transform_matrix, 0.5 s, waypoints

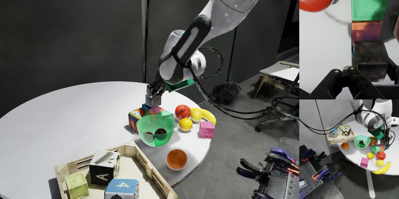R 723 -233 113, 41 -14 -90, 31 95 0, 50. Camera 211 578 566, 50 -75 -44, -83 -56 0
matrix: -0.854 0.315 0.413 0.723 0.282 0.949 -0.139 -0.233 -0.436 -0.002 -0.900 0.113; gripper: 0.050

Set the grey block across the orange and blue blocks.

matrix: -0.854 0.317 0.412 0.720 0.278 0.948 -0.152 -0.234 -0.439 -0.016 -0.899 0.102; gripper: 0.010
